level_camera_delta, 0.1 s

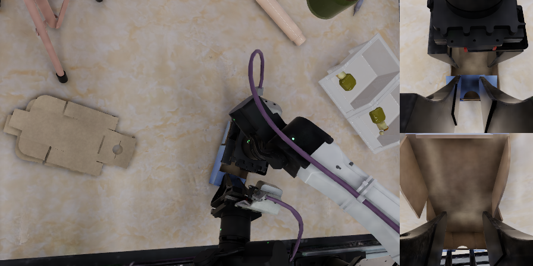R 250 689 -25, 0 100 -1, 95 0 -30, 48. L 230 647 -65, 26 46 85, 95 3 -30, 27. Camera 703, 24 97 6, 97 -24 0

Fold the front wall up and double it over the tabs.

R501503499499500499501 L504497504501501498499
